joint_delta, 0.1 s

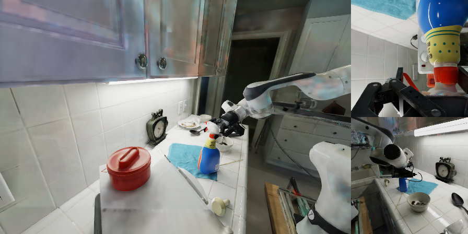R joints 43 -43 -71 -147 34 140 -103, 485 -73 207, 53 71 -46, -80 59 -2, 77. Camera 379 541 504, 42 -85 -34, -89 -45 4

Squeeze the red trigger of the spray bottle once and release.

R483494512483506510514482
